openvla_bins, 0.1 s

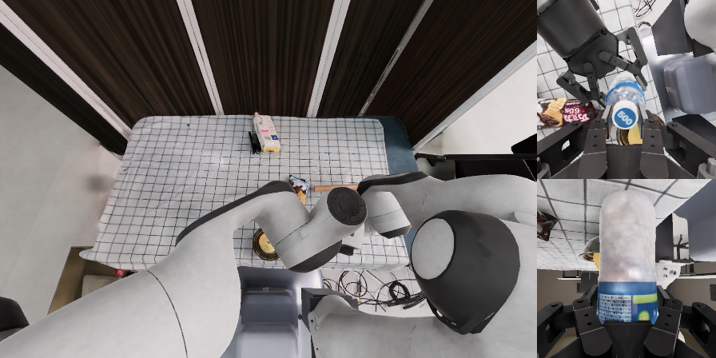R 141 216 730, -91 36 22, 26 88 -40, 60. L 136 177 642, 2 41 91, -32 87 -38, 29. Camera 865, -1 -40 -91

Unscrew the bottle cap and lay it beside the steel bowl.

128 128 128 128 128 128 62 128 128 127 127 112 94 1
